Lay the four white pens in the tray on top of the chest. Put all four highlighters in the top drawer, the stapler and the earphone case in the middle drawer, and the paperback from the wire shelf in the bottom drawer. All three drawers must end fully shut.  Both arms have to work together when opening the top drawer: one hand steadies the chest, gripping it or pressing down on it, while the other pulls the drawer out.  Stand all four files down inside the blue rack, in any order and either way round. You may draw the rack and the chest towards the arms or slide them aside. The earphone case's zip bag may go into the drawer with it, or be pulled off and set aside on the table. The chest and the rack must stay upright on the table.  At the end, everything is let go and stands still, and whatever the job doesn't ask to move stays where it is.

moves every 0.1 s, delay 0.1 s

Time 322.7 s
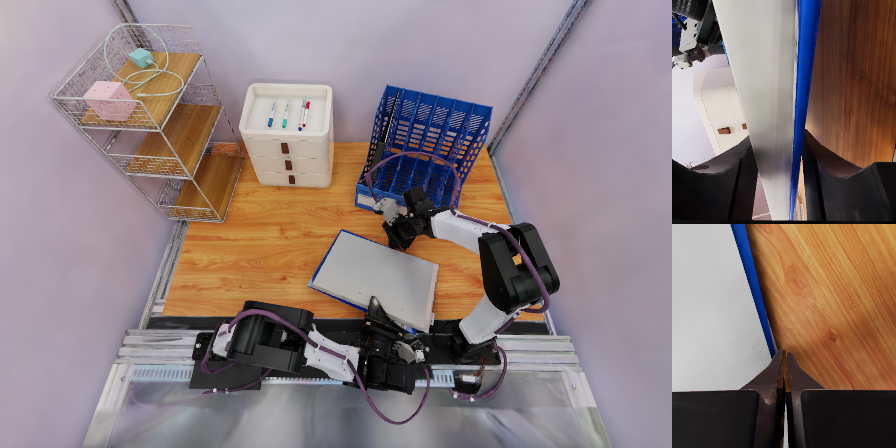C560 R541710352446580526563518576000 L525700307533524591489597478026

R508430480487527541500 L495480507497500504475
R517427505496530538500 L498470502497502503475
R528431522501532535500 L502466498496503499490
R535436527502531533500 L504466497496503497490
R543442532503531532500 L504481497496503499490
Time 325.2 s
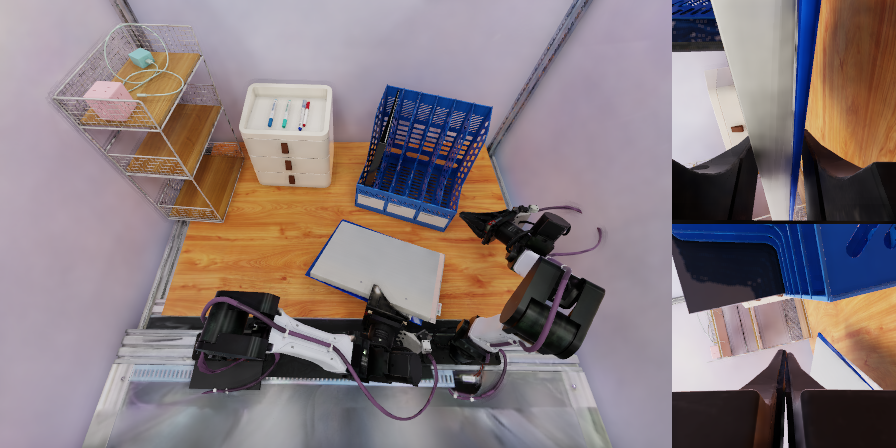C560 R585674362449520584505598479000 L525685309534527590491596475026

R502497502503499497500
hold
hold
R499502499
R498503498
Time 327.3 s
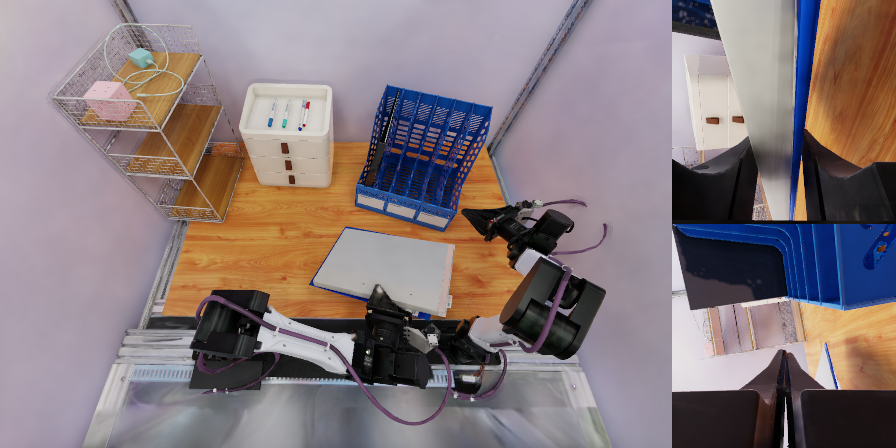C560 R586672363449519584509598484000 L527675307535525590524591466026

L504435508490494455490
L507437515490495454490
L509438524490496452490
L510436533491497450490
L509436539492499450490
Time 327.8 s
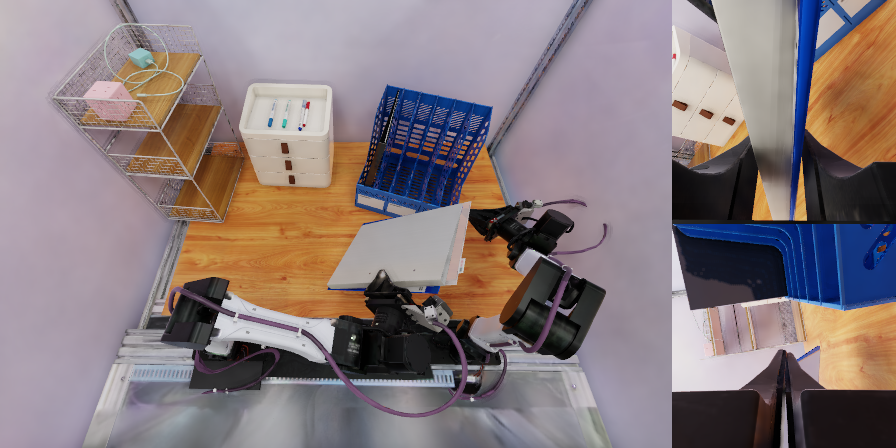C560 R586672363449519584509598484000 L529655313536514592566566464026

L510439540493501450490
L510443543496505453490
L513446546499509454490
L513452546500511459490
L513456545502512463490
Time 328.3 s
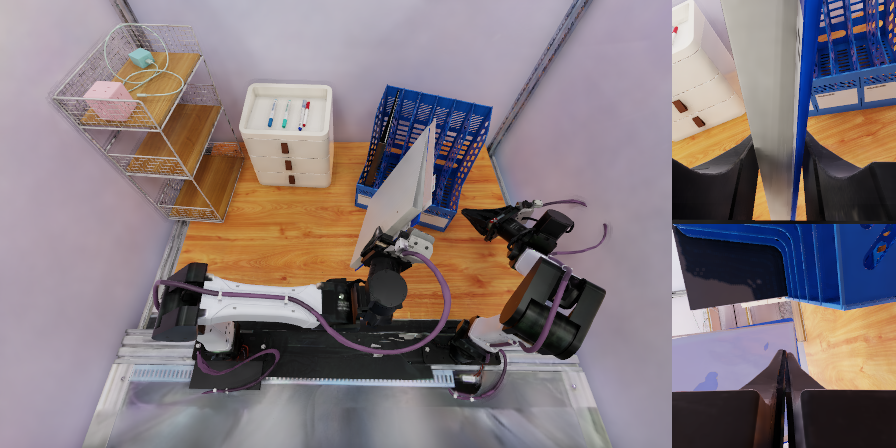C560 R586672363449519584509598484000 L526638334525500597594526476026

L516464525502514473490
L520469507503517479490
L524473493503518484490
L525474489504519486490
L524475489504518487490
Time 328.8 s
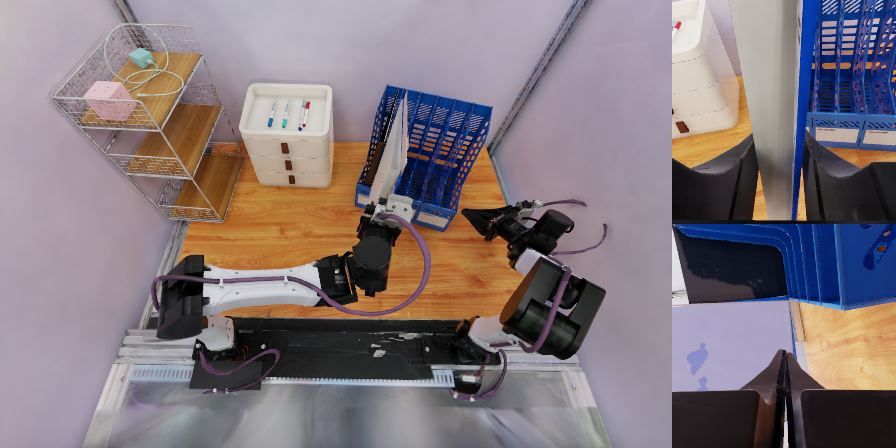C560 R586672363449519584509598484000 L524636343520497598597514480026

L524475489504518487490
L524475490504518488490
L524476490504518488490
L523479490503518490490
L518487492503514496490
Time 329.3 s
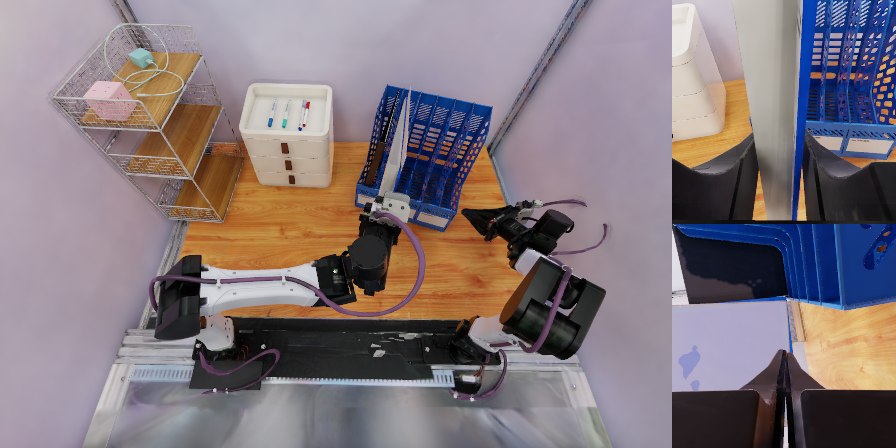C560 R586672363449519584509598484000 L526630342527493596596502474026

L515497495502510501490
L513504498501507504490
L510507499501505505490
L507508500500503505490
L504508501500501505490
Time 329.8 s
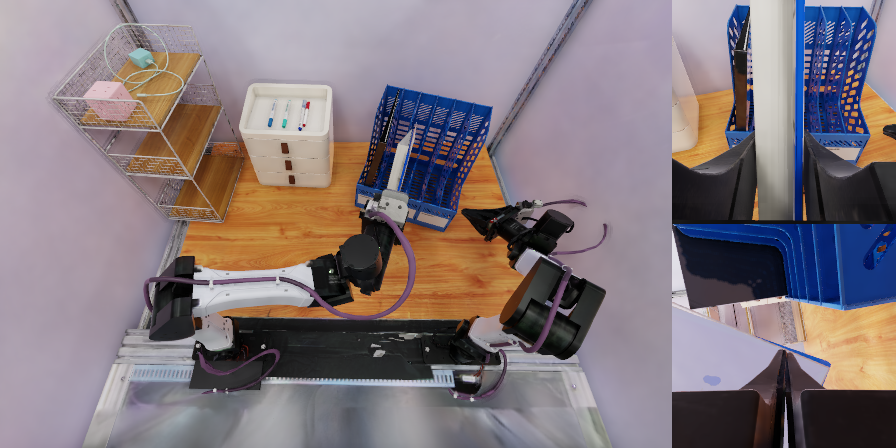C560 R586672363449519584509598484000 L529627340534490593594500465026

L502508502500500504490
L501507502500499504490
L500507503500498504490
L500507502500498504490
L500506502500498503490
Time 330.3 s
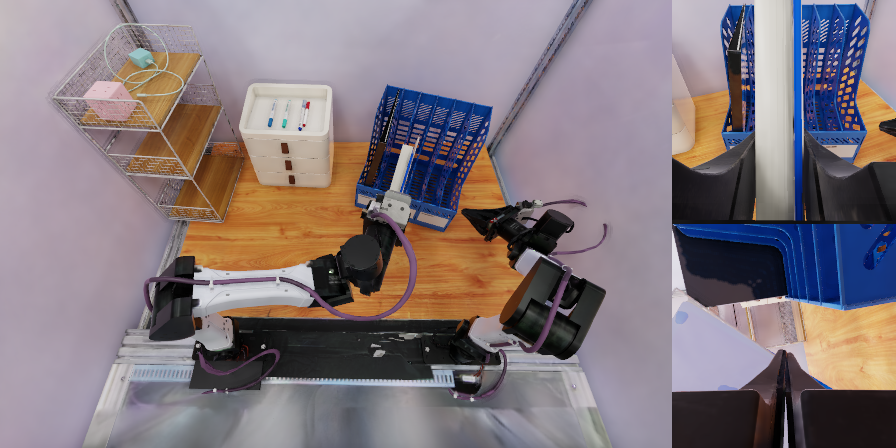C560 R586672363449519584509598484000 L530628340536490593593502464025

L499505502
L498502501
L497500501
L497500501
L497500501
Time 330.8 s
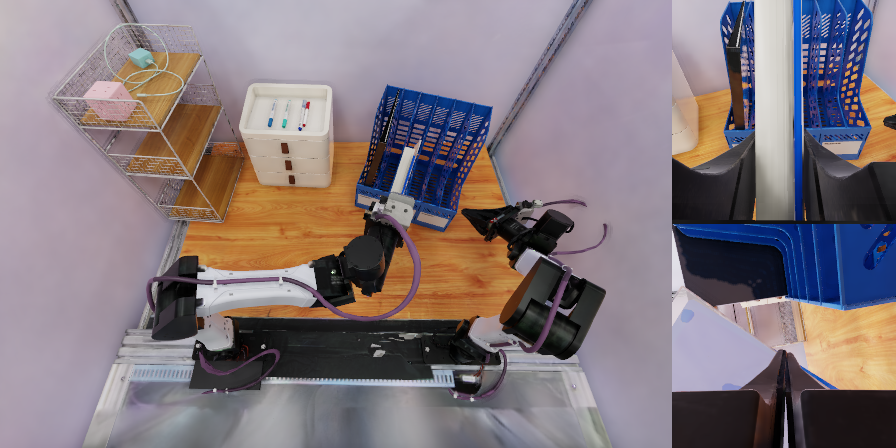C560 R586672363449519584509598484000 L531629340536491593593504464025

hold
hold
hold
hold
hold
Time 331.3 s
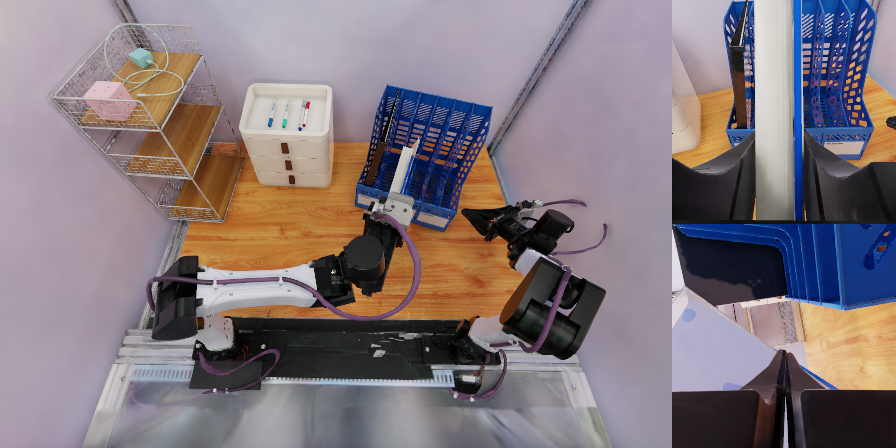C560 R586672363449519584509598484000 L530630340535491593594504465025

L500499501502506497490
L500500502503511495490
L499503503505516494490
L495501504505518493490
L493493503506518490490
L494487500506519488490
L495485498506520486490
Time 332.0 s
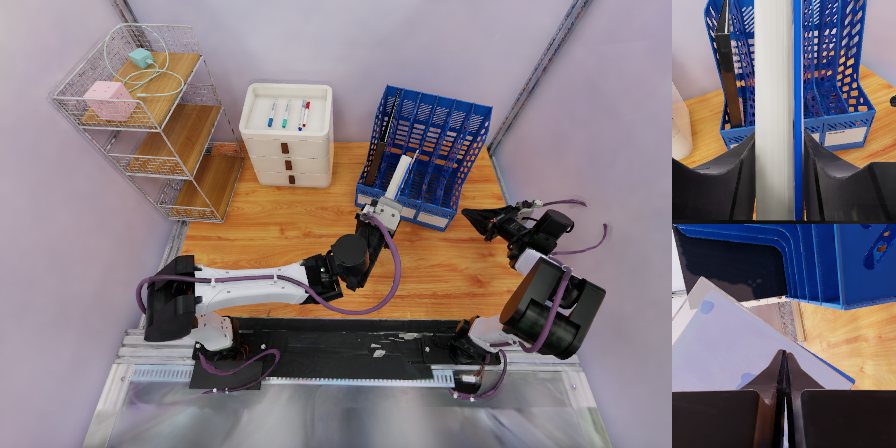C560 R586672363449519584509598484000 L528638344549490587587508452025

L496486497506521487490
L496487497507521487490
L496486497507521487490
L494489498506519488490
L492491499506517489490
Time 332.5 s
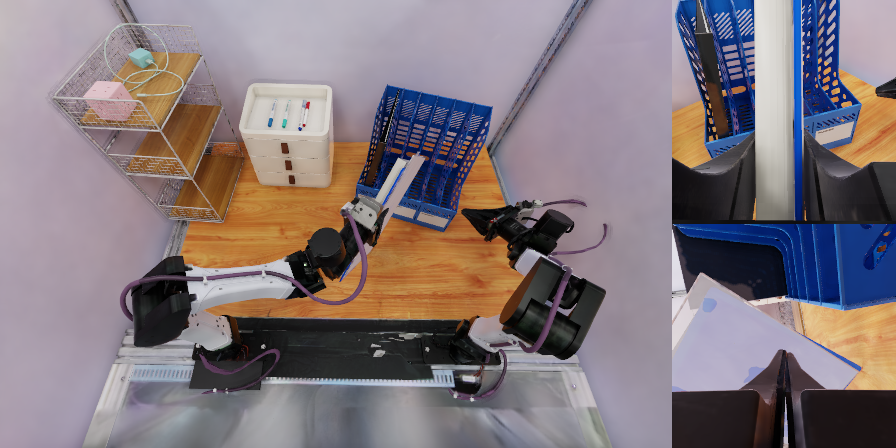C560 R586672363449519584509598484000 L526642346562487577578507438025

L494485497505513489490
L497484494504510490490
L500484492503507492490
L499484491502506492490
L498484493502504492490
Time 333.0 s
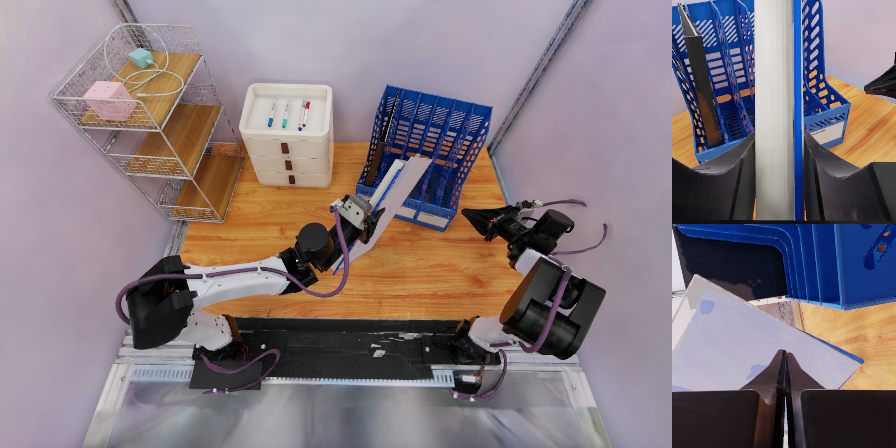C560 R586672363449519584509598484000 L525643347570483570571506430025

L497484494502503492490
L496484495502502492490
L496485497502501493490
L496486498502500494490
L497489500501500496490
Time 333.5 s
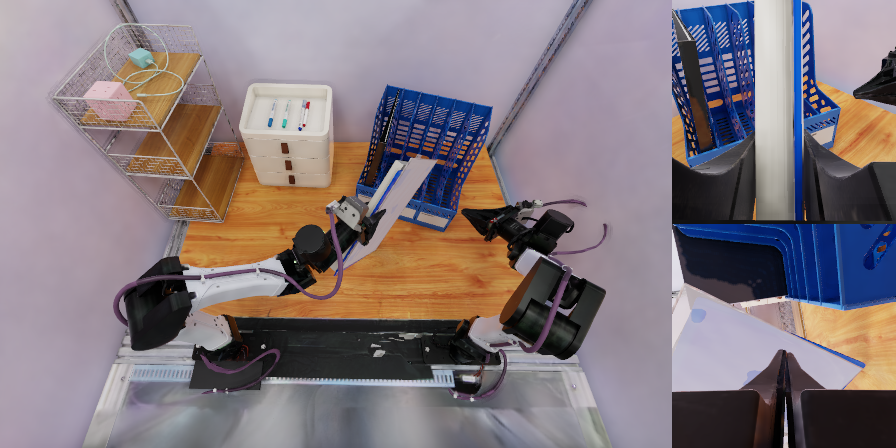C560 R586672363449519584509598484000 L525641346571480568570503428025

L498495501
hold
L501504501
L502504501
L502505501
L502505501
L502504501
L502504501
L501504501
L502504501
L501507501500500501490
L501510500501500499490
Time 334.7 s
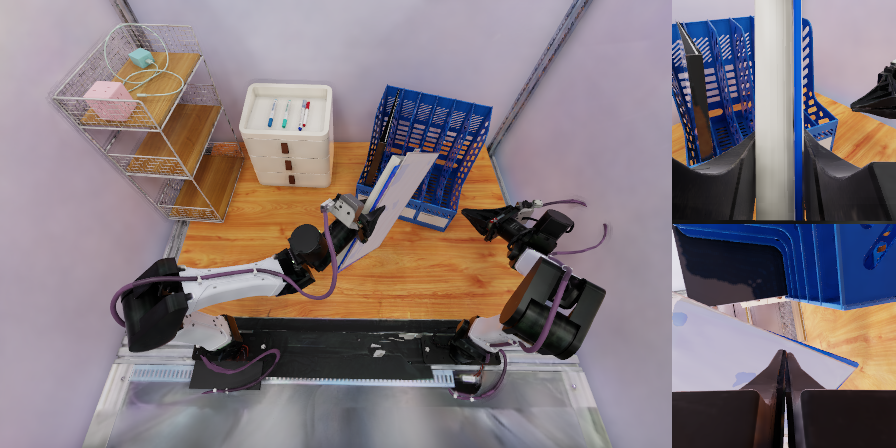C560 R586672363449519584509598484000 L524638346570476568570501428025

L500517500
L499524499501499500490
L496525496500499501490
L493521493500499501490
L490517491499499502490
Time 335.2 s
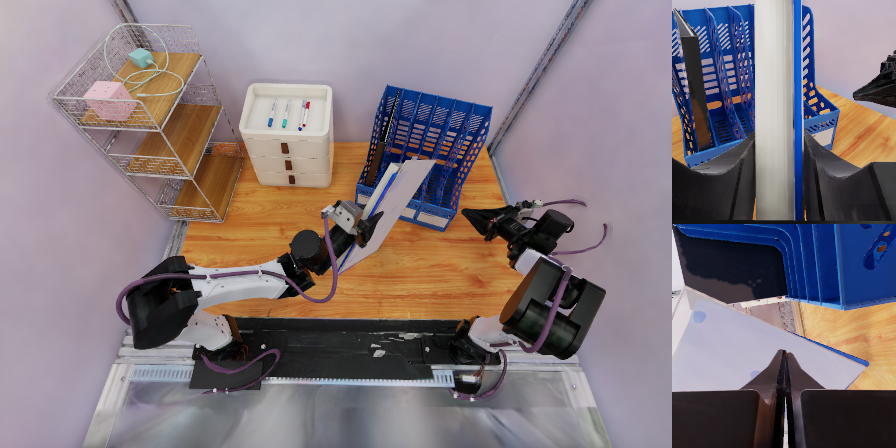C560 R586672363449519584509598484000 L523644345570477568570501428025

L487520489498499504490
L485523486496499506490
L484526483495499508490
L483528483494499509490
L483531483494499510490
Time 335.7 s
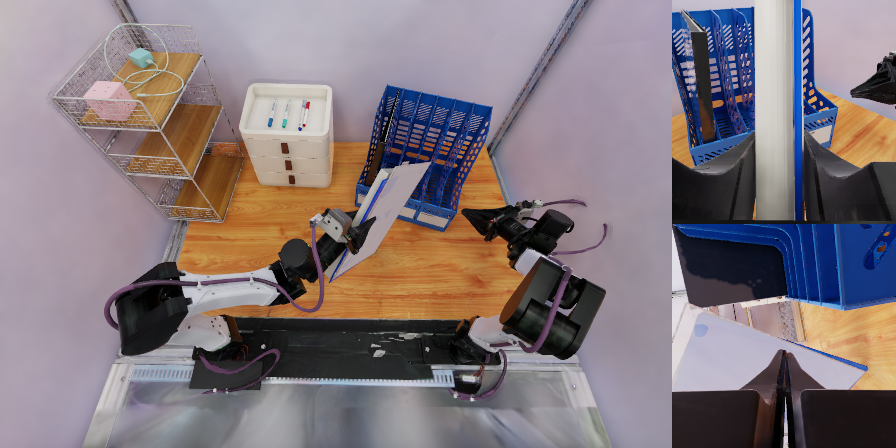C560 R586672363449519584509598484000 L518644341569475567570500428025

L482535482493498511490
L482538482492498512490
L482542481492498513490
L482545482491498515490
L482549483491498516490
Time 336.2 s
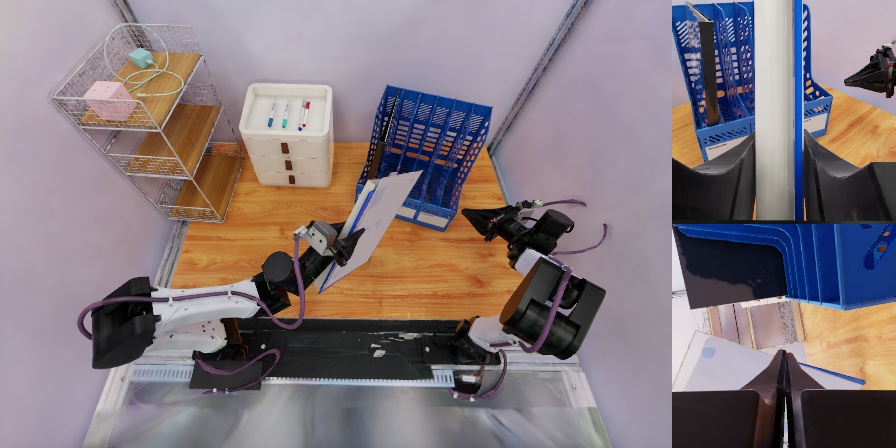C560 R586672363449519584509598484000 L511645334570476568569499428025

L482553484490498517490
L482557484490498518490
L483560484489498519490
L485562485489498520490
L487563487489498521490
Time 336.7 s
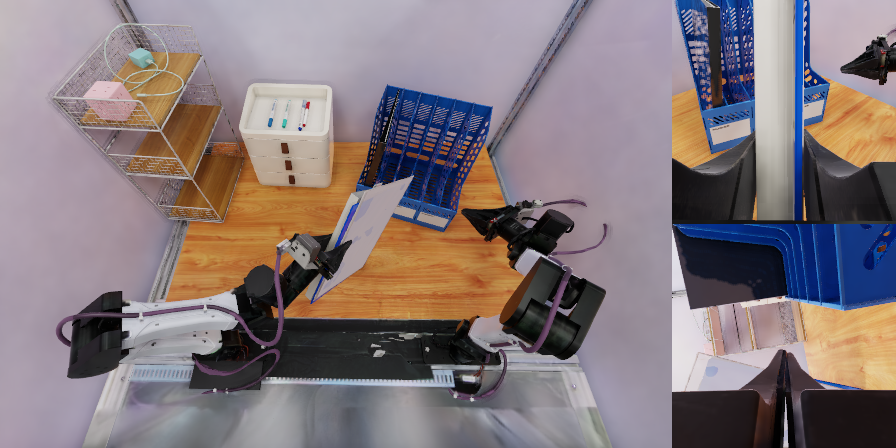C560 R586672363449519584509598484000 L503647326570479568570497428026

L488561488490499520490
L489560488490500519490
L493557491491500519490
L497555494492500518490
L501553497492500518490
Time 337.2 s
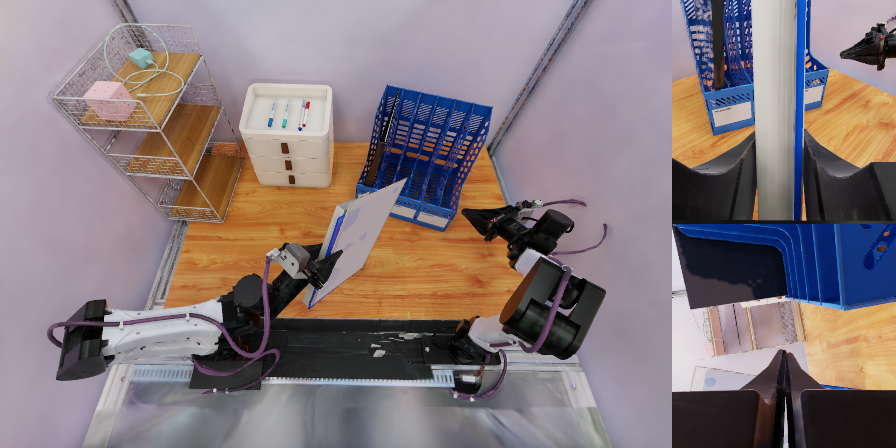C560 R586672363449519584509598484000 L499649323570481569570496428025

L502552498493500518490
L502552498493500518490
L502552498493500518490
L502551498493500518490
L501547498494500517490
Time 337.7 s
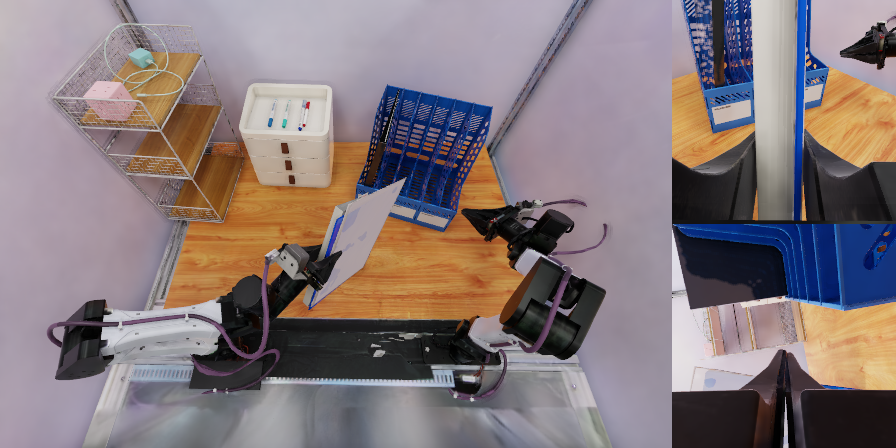C560 R586672363449519584509598484000 L499650322570482569570495428026

L501545499494500517490
L500539501496499516490
L499526502498499513490
L498506502500499506490
L498492502
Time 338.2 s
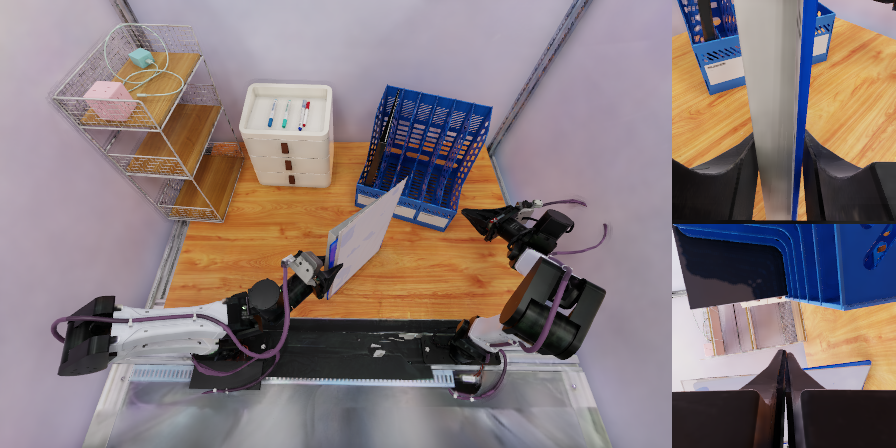C560 R586672363449519584509598484000 L500665321572500569569502428026

L498486502503499497490
L499485502503499496490
L500484502503499496490
L500484502503499496490
L500484502503499496490
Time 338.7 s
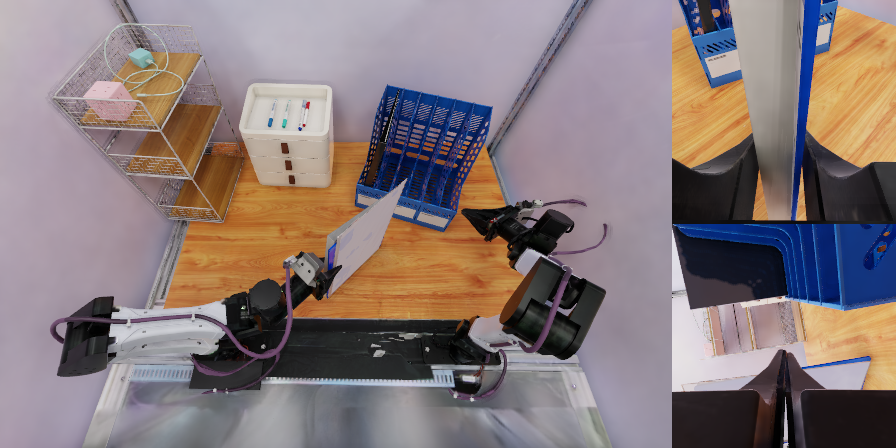C560 R586672363449519584509598484000 L499666321572502569569503428026

L501484502502499495490
L501484502502499495490
L501485501501499494490
L502485501501500494490
L502485501501500494490
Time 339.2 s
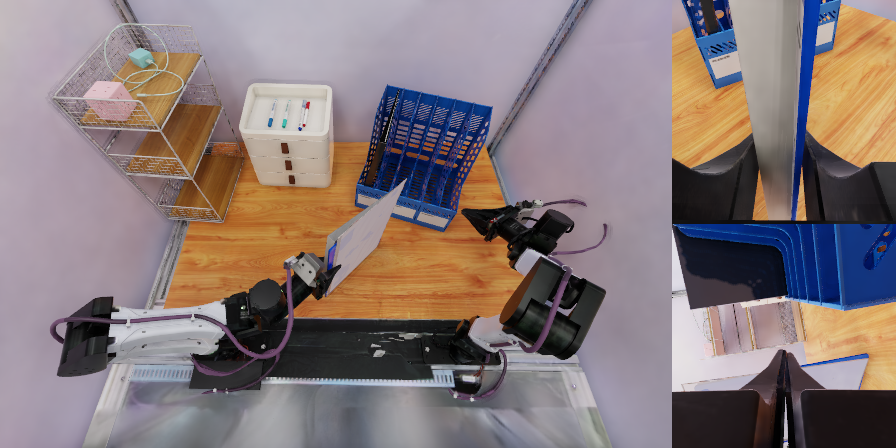C560 R586672363449519584509598484000 L499666322572502570570505429026

L502486500501500494490
L503487499501501494490
L503488499501501494490
L502488499501501495490
L503489499500501495490
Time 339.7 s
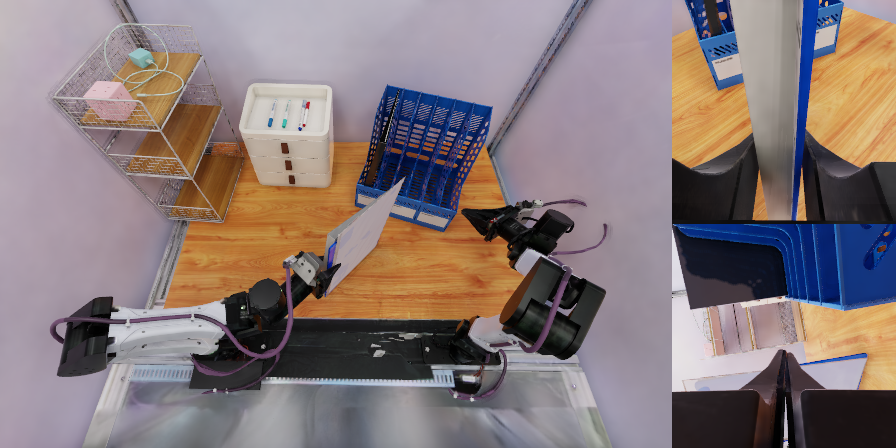C560 R586672363449519584509598484000 L499665322571501570570505429026

L502491499500501496490
L501494499500501497490
L501498499
hold
hold
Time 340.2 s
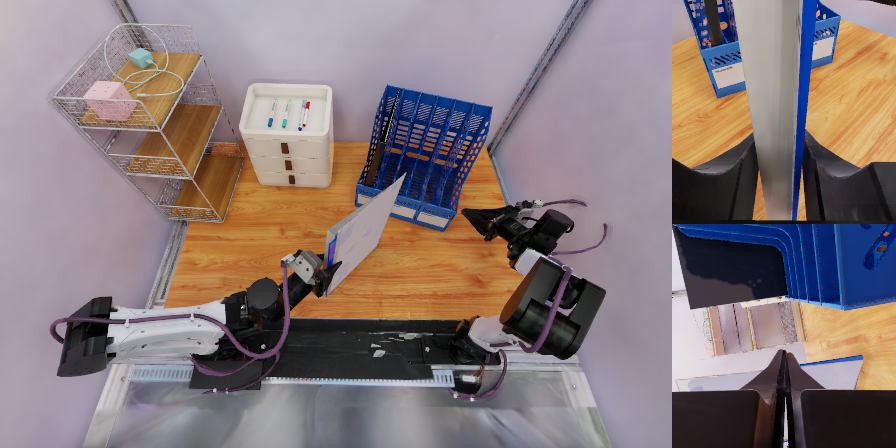C560 R586672363449519584509598484000 L499662322571498570570503429026

L500502499
L500502499
L500502499
L501503499
L500503499
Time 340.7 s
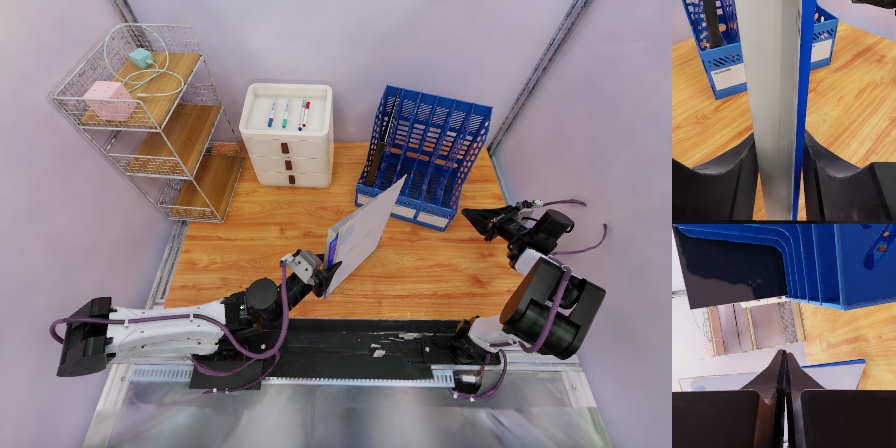C560 R586672363449519584509598484000 L499662322572497570570502428026

L500503500
L500503500
L500503500
L500503500
L500503500
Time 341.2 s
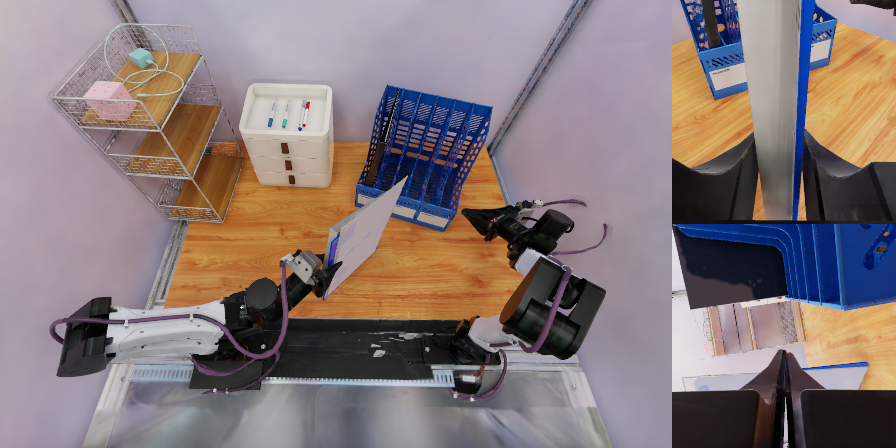C560 R586672363449519584509598484000 L499662322572497570570502428026

L499507499
L498510498498500502490
L497512498498500503490
L496514498497499503490
L496517498497499504514
L496520498497499505509
L496523498497499506508
L496532499496499509500
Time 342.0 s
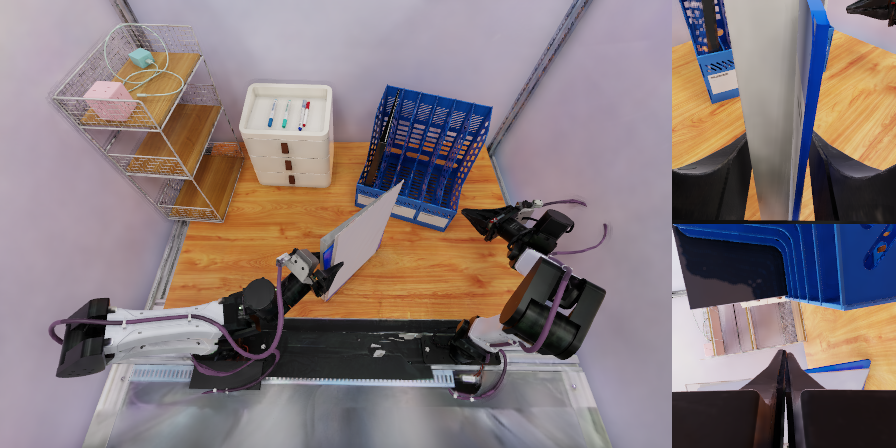C560 R586672363449519584509598484000 L499659321572493570570498428035

L497539499496499513500
L497541500496499514500
L497543500496499515500
L497543500496499515500
L497544500496499515500
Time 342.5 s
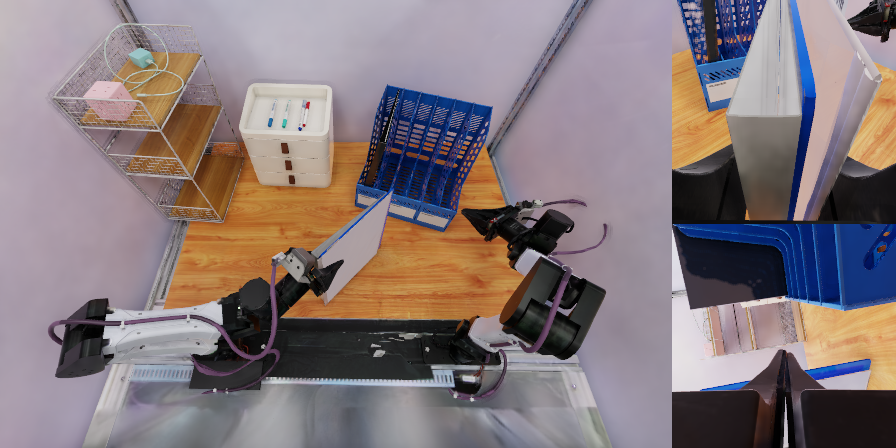C560 R586672363449519584509598484000 L499657321571490569569495428034

L497544500496499516500
L496543499496499515500
L496537499496499513500
L496527499497499510500
L497516500498499507500
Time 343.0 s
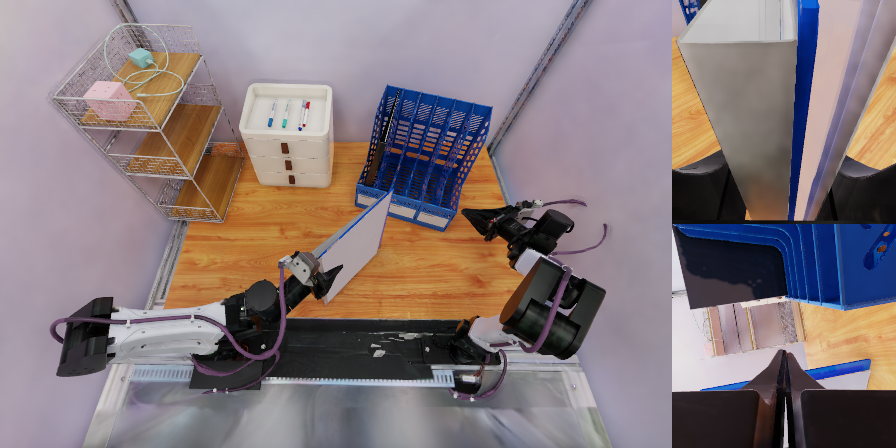C560 R586672363449519584509598484000 L499665321572499570570500428034

L498509500499500504500
L499504500
L499503500
L499502500
hold
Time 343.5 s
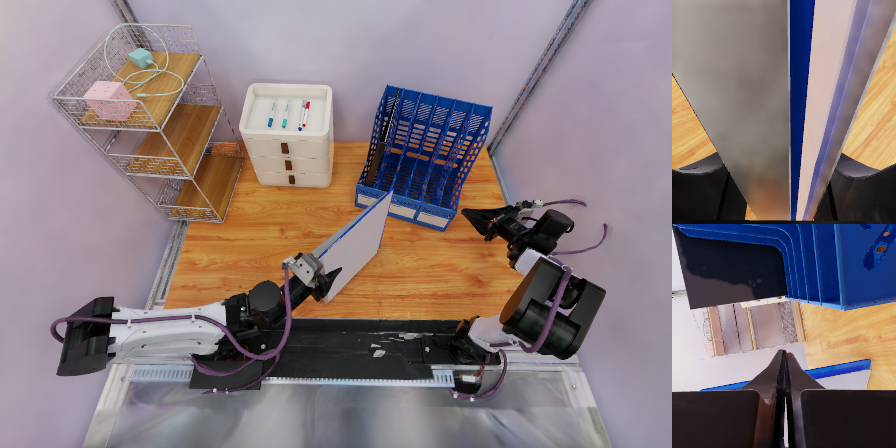C560 R586672363449519584509598484000 L498668321572503570570502428034

L500497500
L501495500
L501494500
L501495500
L500495501
L501495501
L501495501
L503496501
L503496501501500498466
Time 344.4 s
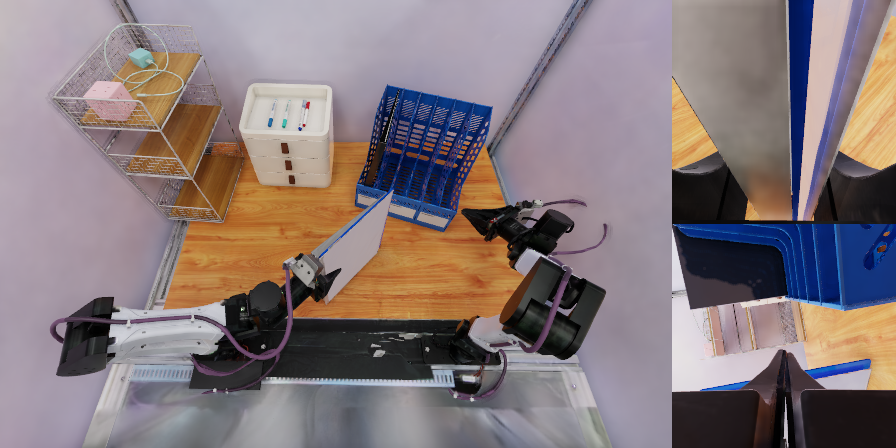C560 R586672363449519584509598484000 L498668321572503570570502428034

L502498501500500499466
L502499501500500500478
L501499501500500500478
L501499501500500500478
hold
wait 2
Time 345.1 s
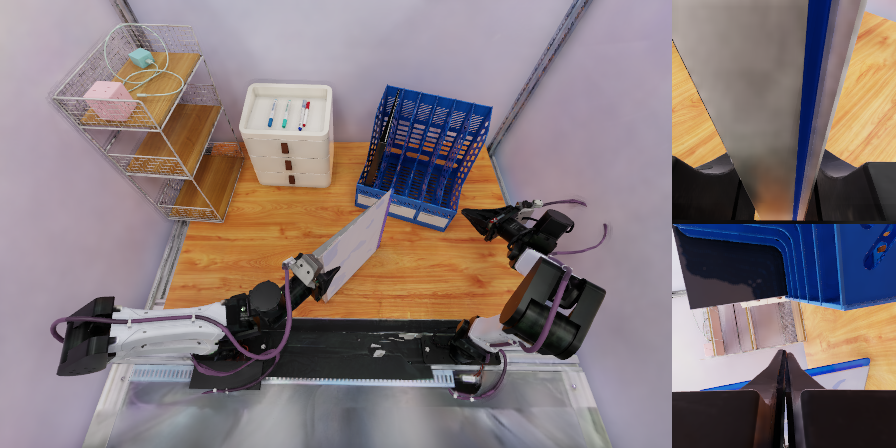C560 R586672363449519584509598484000 L499668321572502570570502428024

hold
L501494500
L500488500501500501490
L500480500502500500490
L500473500503500499490
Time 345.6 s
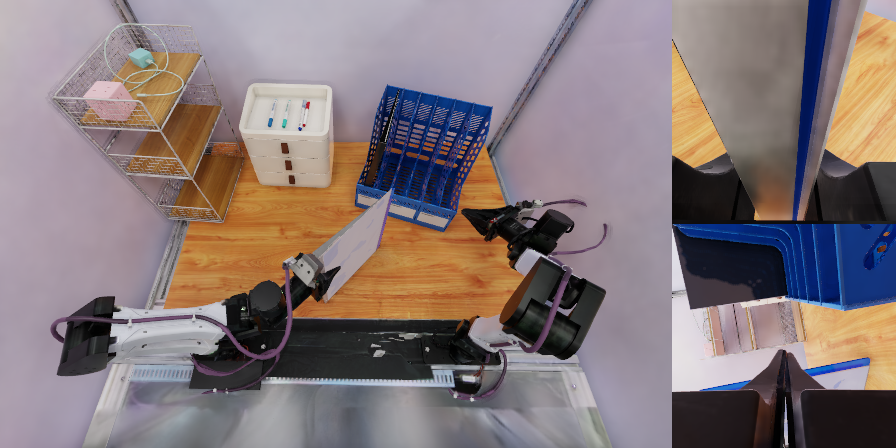C560 R586672363449519584509598484000 L499667321572503570570502428024

L499467501504500498490
L499461501505499496490
L504447507505496495490
L510434512506492493490
L519415519507488491490
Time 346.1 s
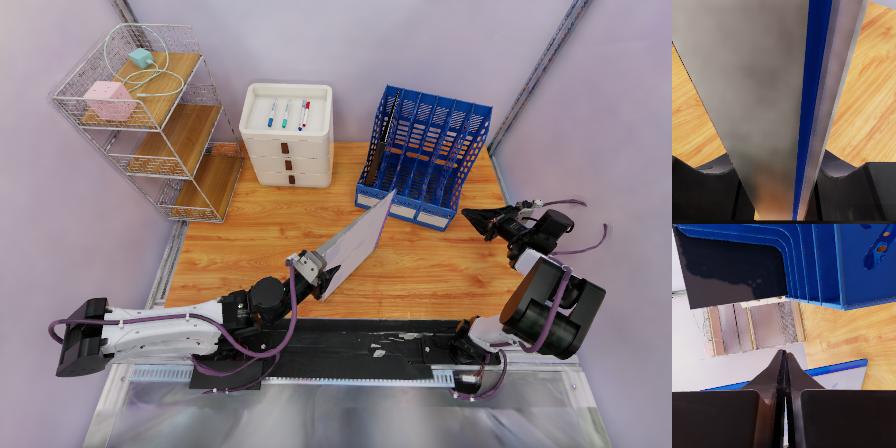C560 R586672363449519584509598484000 L500664322571509570570507429024

L524401524508484488490
L529396527509481486490
L532396528509479485490
L536413528509478485490
L539428528508477486490
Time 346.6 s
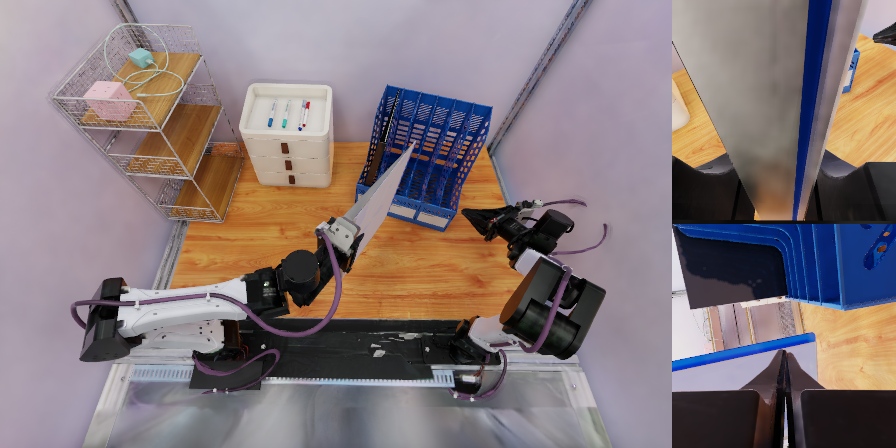C560 R586672363449519584509598484000 L516639333557501582582508443024

L539453523506478488490
L540466518505479489490
L523467509505485488490
L506462502505490487490
L492461499504494487490
